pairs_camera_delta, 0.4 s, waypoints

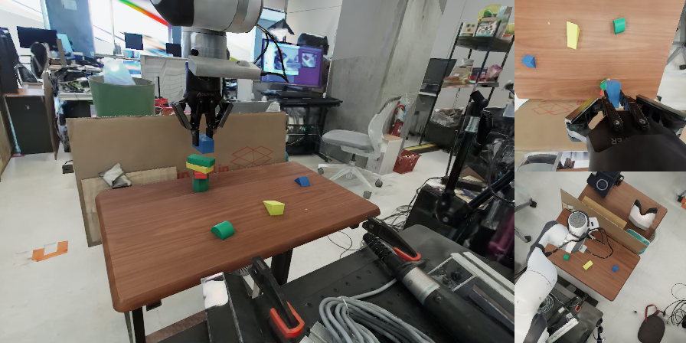R -125 -72 610, -10 92 39, -82 15 -56, 29. Camera 319, 9 -91 -40

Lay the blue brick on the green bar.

position x=-6 y=+11 z=+13 rotation rx=+0.5 ry=+0.6 rz=+0.1 grip=-28
